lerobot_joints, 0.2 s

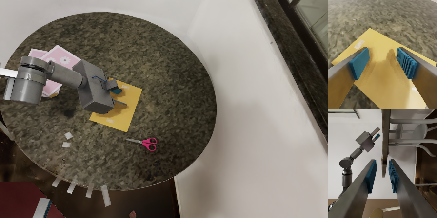R joints 74 -97 49 59 9 40 -113, 282 -66 -1, 84 54 -1, 0 -1 -100, 23. L joints -129 -108 142 -40 1 36 -32, 637 32 32, 63 -35 -70, -48 -88 1, 50. Camera 313 -204 666, 54 14 -83, 62 -74 28
{"right_j1.pos": 74.4, "right_j2.pos": -96.9, "right_j3.pos": 49.0, "right_j4.pos": 59.4, "right_j5.pos": 9.3, "right_j6.pos": 39.7, "right_j7.pos": -112.8, "right_grip.pos": 30, "left_j1.pos": -129.2, "left_j2.pos": -107.7, "left_j3.pos": 142.4, "left_j4.pos": -39.7, "left_j5.pos": 1.0, "left_j6.pos": 35.9, "left_j7.pos": -31.7, "left_grip.pos": 68}

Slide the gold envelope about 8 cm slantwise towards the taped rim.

{"right_j1.pos": 74.4, "right_j2.pos": -96.3, "right_j3.pos": 49.1, "right_j4.pos": 60.1, "right_j5.pos": 9.4, "right_j6.pos": 39.2, "right_j7.pos": -112.4, "right_grip.pos": 30, "left_j1.pos": -129.3, "left_j2.pos": -107.8, "left_j3.pos": 142.4, "left_j4.pos": -39.2, "left_j5.pos": 0.9, "left_j6.pos": 35.8, "left_j7.pos": -31.8, "left_grip.pos": 68}
